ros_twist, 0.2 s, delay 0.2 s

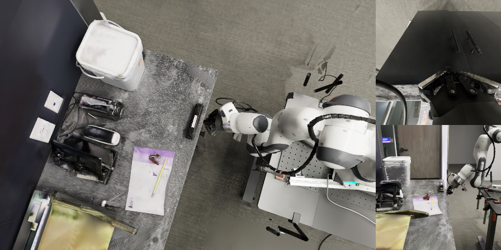R 689 22 -73, 61 4 -79, -7 100 -1, 0. Camera 676 287 1235, 6 -17 -98, -94 -35 0

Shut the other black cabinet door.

twist: {linear: {x: 0.019, y: 0.002, z: 0.000}, angular: {x: 0.00, y: 0.00, z: 0.00}}
gripper: {position: 0.000}
